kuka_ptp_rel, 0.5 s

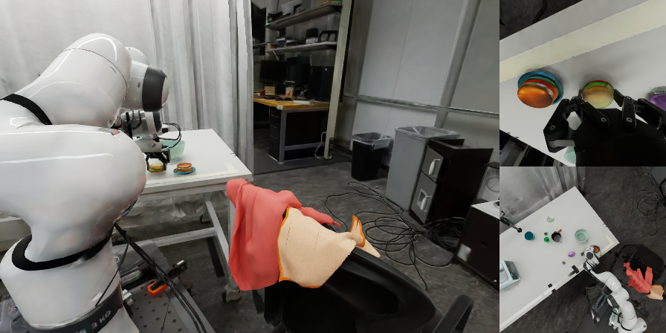R joints 54 60 14 -67 -21 138 21, 729 -367 19, 18 -13 -97, 60 80 0, 74. Camera -387 -27 456, 73 -58 -36, -62 -78 0

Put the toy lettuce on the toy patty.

PTP_REL {A1 -8.68, A2 -6.57, A3 1.64, A4 -6.68, A5 1.62, A6 0.20, A7 -7.56}
GRIP(33.8)
